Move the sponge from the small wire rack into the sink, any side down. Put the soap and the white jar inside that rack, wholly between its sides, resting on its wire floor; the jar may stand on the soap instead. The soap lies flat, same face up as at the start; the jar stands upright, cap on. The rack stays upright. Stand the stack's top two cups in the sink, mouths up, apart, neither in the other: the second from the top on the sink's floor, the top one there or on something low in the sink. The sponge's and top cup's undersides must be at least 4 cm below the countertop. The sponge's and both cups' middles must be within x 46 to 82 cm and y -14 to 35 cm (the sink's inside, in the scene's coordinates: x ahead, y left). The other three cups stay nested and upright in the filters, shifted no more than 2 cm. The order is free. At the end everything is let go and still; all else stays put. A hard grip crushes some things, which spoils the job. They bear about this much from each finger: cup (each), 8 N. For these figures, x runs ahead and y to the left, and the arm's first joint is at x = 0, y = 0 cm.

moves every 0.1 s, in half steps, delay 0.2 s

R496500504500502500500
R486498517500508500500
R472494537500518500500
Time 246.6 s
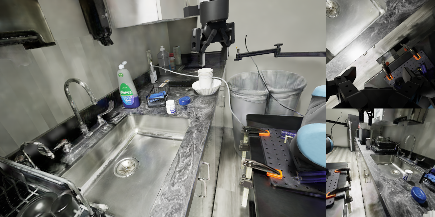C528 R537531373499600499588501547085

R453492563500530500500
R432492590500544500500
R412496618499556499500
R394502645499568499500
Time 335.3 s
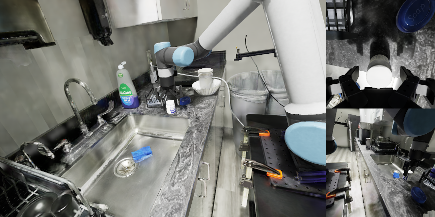C528 R498595438501600500598499481075

hold
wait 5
R500498500501500501460
R500498500501500501460
R500498500501500501460
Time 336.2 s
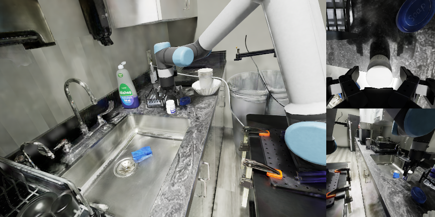C528 R498595438501600500598499481075

hold
R500500500499500501460
R500500500499500501460
R500502500500500500460
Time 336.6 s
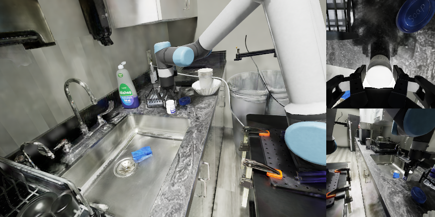C528 R498594438500600500598500481044

R501502499500500500460
R501502499499500499460
hold
hold
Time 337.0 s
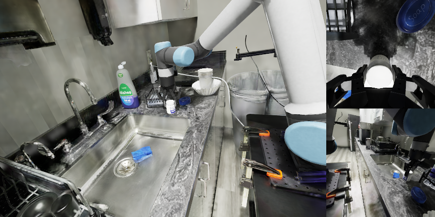C528 R498594438500600500598500481044

hold
hold
hold
hold
hold
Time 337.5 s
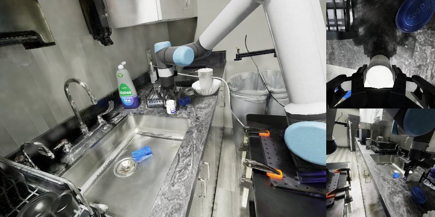C528 R498594438500600500598500481044

hold
R497468503
R496396504
R497322503
R500300500
R501334499
R501386496
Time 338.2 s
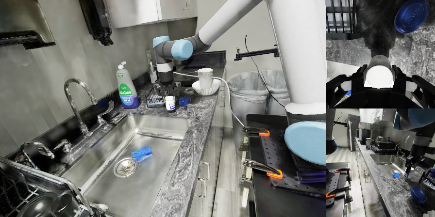C528 R498582438501600499598499481044

R501432496
R501462499
R501478499
R500486500
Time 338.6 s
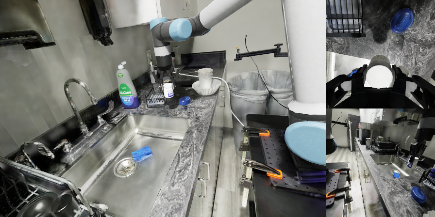C528 R498569438501600499598499481044

R500490500
R500494500
hold
hold
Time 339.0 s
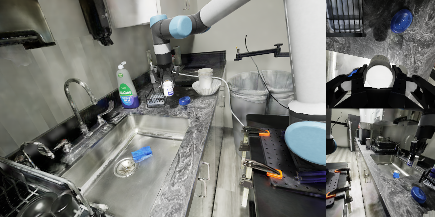C528 R498567438500600499598499481044

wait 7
R492502509
R472498534
R443492567
R415490601
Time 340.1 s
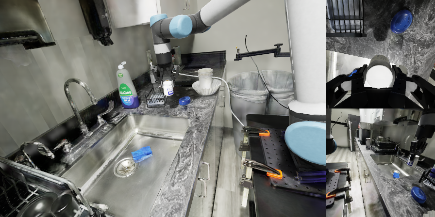C528 R498567439500600500598500481044

R393492630
R380498643
R381504641
R392510624
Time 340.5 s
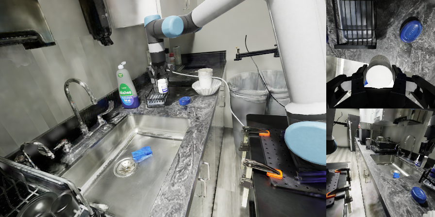C528 R487566451500600500598500481044

R416510597
R444510563
R465506536
R480504517
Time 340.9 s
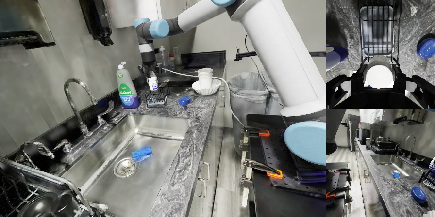C528 R476567466500600500598500481044

R489502506
R494502500
R496502499
hold
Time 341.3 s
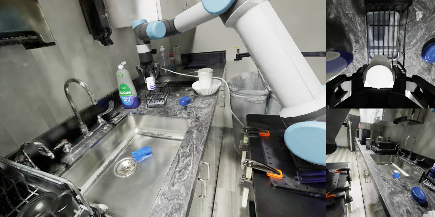C528 R473567468500600500598500481044

hold
hold
hold
hold
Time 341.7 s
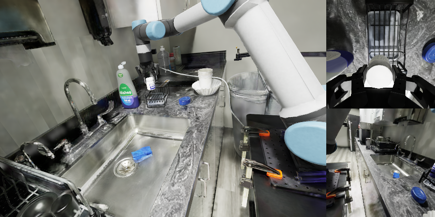C528 R473568468500600499598499481044

hold
R500536503
R497606506
R497640506
R499624504
R500590503
R501552501
R501528501
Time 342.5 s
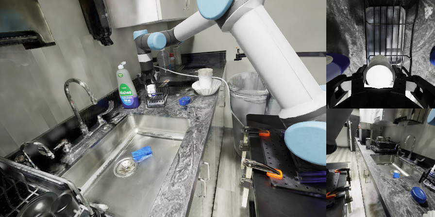C528 R473582469500600499598500481044

R501514501
R501506501
hold
hold
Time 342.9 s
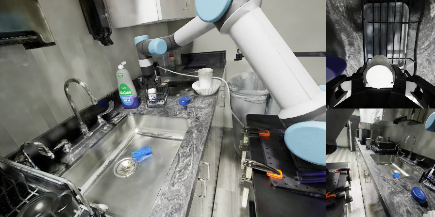C528 R473586469500600499598500481044

R501496501
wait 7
R499498501501500501526
R499498501501500501526
R499498501501500501526
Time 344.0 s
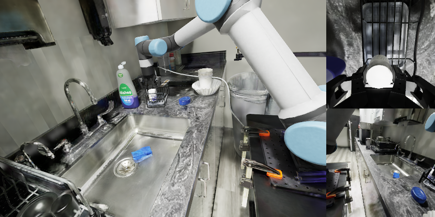C528 R473586469501600499598499481044

R500498500501500501526
R500498500500500500525
R499500499500500500511
R500500497
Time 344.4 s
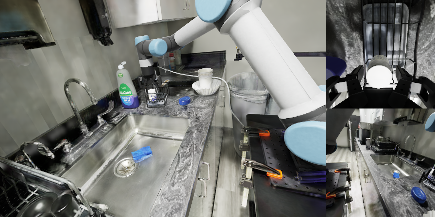C528 R473585469500600500598500481070

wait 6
R500488500
R500476500
R500466500
R499456501
R499452501
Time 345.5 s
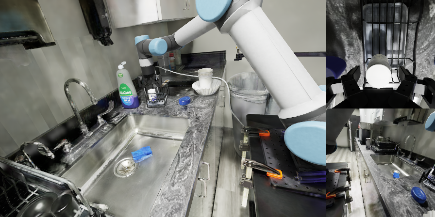C528 R473584469500600499598500481070

R499458501
R499456501
R499454501
R497452503
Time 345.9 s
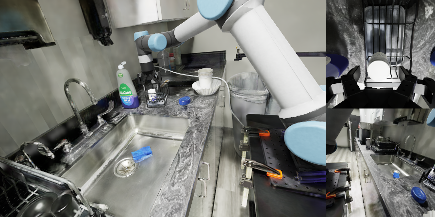C528 R473579468500600499598499481070

R497450503
R497448503
R499456501
R499468501
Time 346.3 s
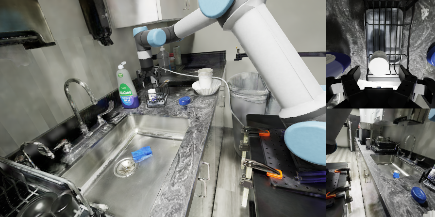C528 R473574469500600499598499481070

R499478501
R499486501
R499492501
R499494501
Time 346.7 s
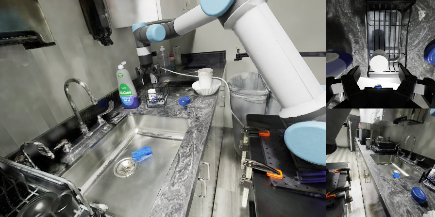C528 R473570469500600499598499481070

R499496501
R499496501
hold
hold
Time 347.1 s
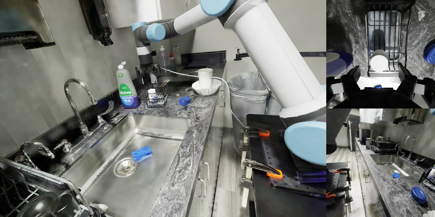C528 R473570469500600500598500481070

R509504503500504500500
R537516505500516500500
R578532506500534500500
R625552504500554500500
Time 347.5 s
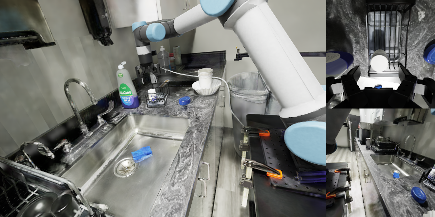C528 R473570469500600500598500480070

R668568497500572500500
R698580484500584500500
R713588468500590500500
R707586454500588500500
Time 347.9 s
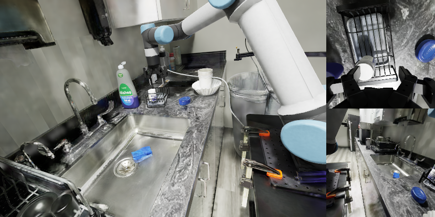C528 R488576469500600500591500458070

R685578448500578500500
R644562453500560500500
R596542465500540500500
R558526478500524500500
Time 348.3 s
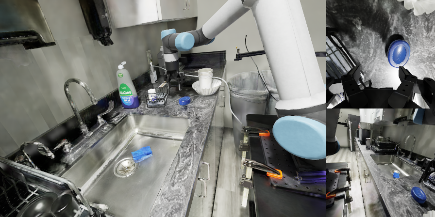C528 R512585464500600500571500429070

R531516488500512500500
R517510494500506500500
R510506498
R506504500
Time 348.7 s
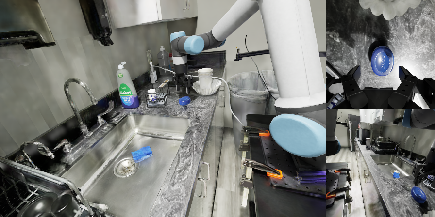C528 R518588461500600500564500423071

hold
hold
hold
hold
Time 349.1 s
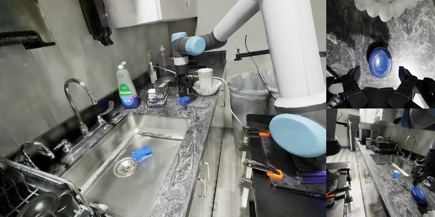C528 R519588461500600500563500422071

R499528501500496500500
R500582500500490500500
R501610499500488500500
R503600497499490499500
R501574496499492499500
R501544496
R500526497
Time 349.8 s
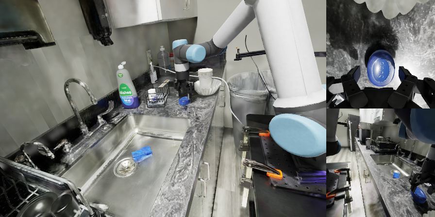C528 R519599461500600500566500425071

R500516497
R500510497
R500508497
R500504497
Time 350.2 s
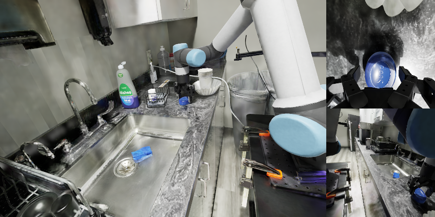C528 R520602461500600500567500426071

hold
hold
hold
hold
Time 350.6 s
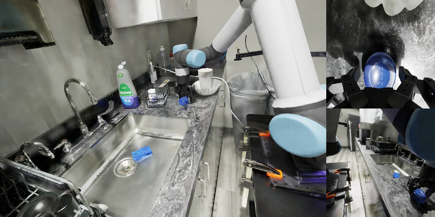C528 R520602461500600500567500426071

R500498500500500500460
R500498500500500500460
R500498500500500500460
hold
R500498500500500500460
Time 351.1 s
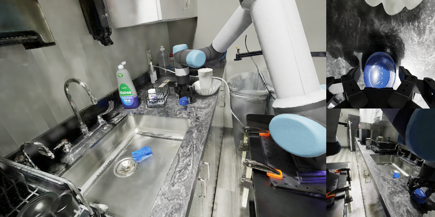C528 R520602461500600500567500426060

R500498500500500500460
R500498500500500500460
R500498500500500500460
hold
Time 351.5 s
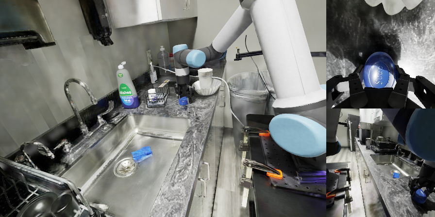C528 R520602461500600500567499426053

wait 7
R499460504
R499388504
R500352500
R500368500
R501406499
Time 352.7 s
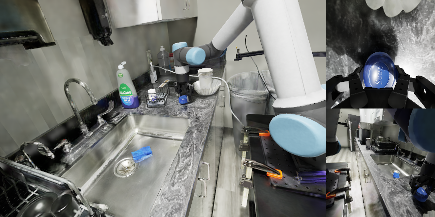C528 R519595461500600500567499426053

R501446499
R501474499
R501488499
R501496499
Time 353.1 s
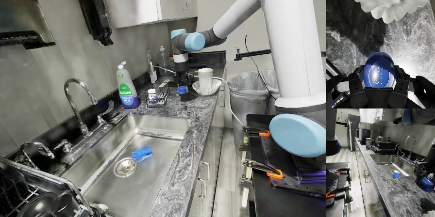C528 R519584461500600500567500426053

hold
hold
hold
R492500509500502500490
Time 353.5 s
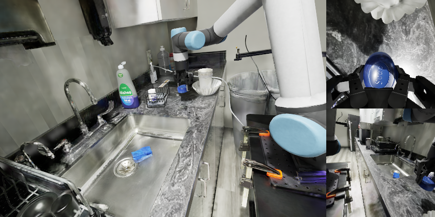C528 R520583461500600500567500426053

R469498526500508500490
R436496552500516500490
R398496576500526500490
R364500596500534500490
R339504605500538500490
R327510602500540500490
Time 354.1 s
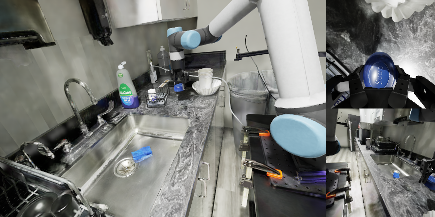C528 R511582468500600500562500421053

R328516590500540500490
R348522572497536500490
R382522549497528500490
R421520529497518500490
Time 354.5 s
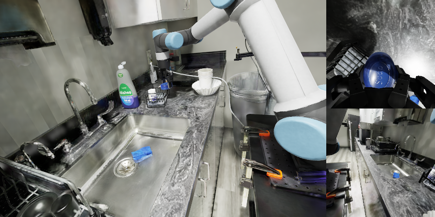C528 R491582480500600501548501412053

R454516516499512499490
R475514506
R487512502
R494510500
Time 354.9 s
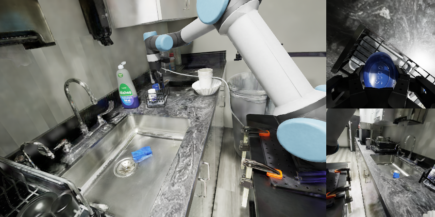C528 R482583484500600500541500409053

R496510499
R499510499
R499508499
R500504500
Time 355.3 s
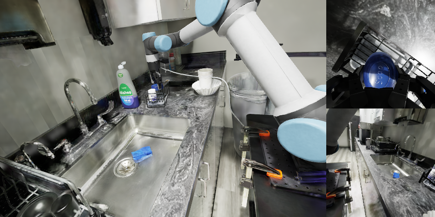C528 R481584484500600500540500408053

hold
hold
hold
hold
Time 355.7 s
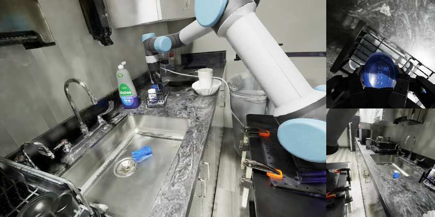C528 R481584484500600500540499408053

R501510499
R501522499
R503534497
R503542497
R503548497
R503546497
R503540497
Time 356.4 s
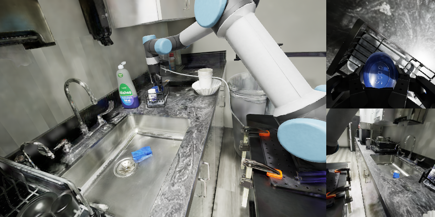C528 R481588484500600500540500408053

R503534497
R501524499
R501516499
R501510499500498500514
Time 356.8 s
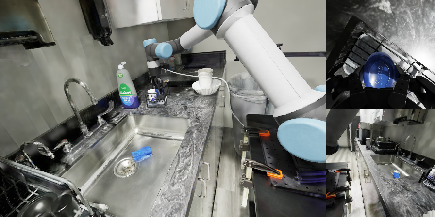C528 R481592483500600500540500408053

R501506499500498500506
R500504500500498500506
R500504500500500500506
R500504500500500500506
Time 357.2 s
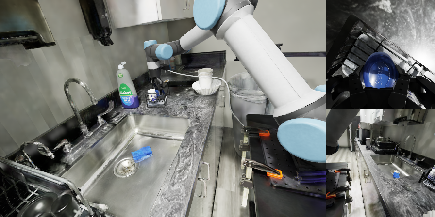C528 R481593483500600500541500409053

hold
hold
hold
hold
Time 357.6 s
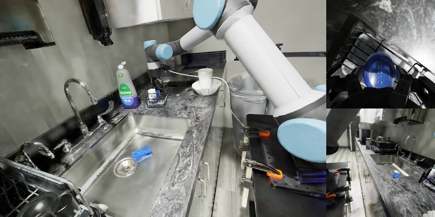C528 R481594483500600500541500409059

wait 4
R500486500
R500474500
R500462500
R500452500
R500446503
R500442503
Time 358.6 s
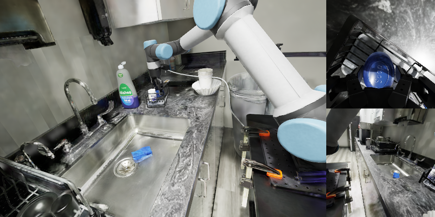C528 R482592483501600499541499409059

R500440503
R500442503
R500452503
R500464503
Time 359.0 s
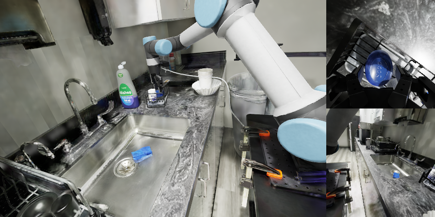C528 R482587483501600499541499409059

R500474503
R500480503
R499484501
R499486501
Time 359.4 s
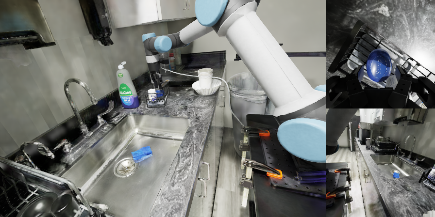C528 R482584483501600499541499409059

R500490500
R500494500
hold
hold
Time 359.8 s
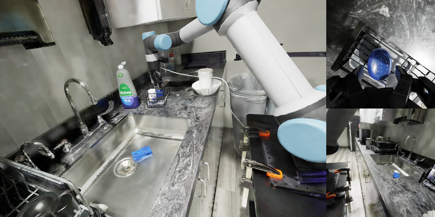C528 R481582483500600500541500409059

hold
R500504500
R500504500
R500504500
R500504500
R500504500
R500504500
R518498498
R561482495
R619464485
R675444470
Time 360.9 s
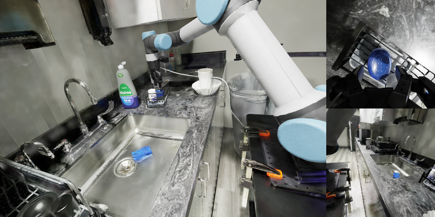C528 R482582483500600500541500409059

R710438454
R713442442
R679456443
R625470458
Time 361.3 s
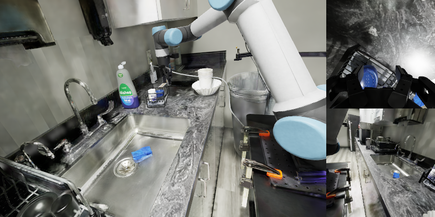C528 R503576479501600499541499409059

R575482472
R539488485
R520492494
R510494498
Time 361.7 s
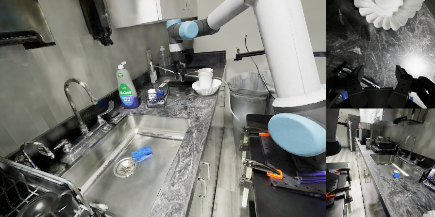C528 R517573474501600499541499409059

R506494500
R504496501
R501496501
hold
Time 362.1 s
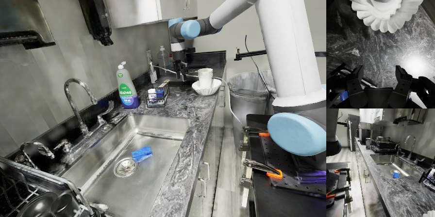C528 R519572474500600500541499409059

hold
hold
R541486524
R637454572
R732424609
